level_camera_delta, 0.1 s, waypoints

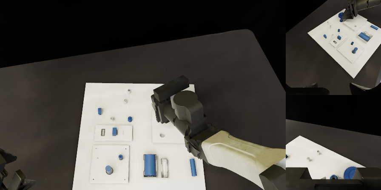R 67 694 327, -44 45 77, 87 0 50, 31. L -264 575 95, 51 69 52, 71 0 -70, 74. Camera 744, 2 89 46, 100 -3 0

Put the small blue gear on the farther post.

R500500500499501500501 L500499500499499500500
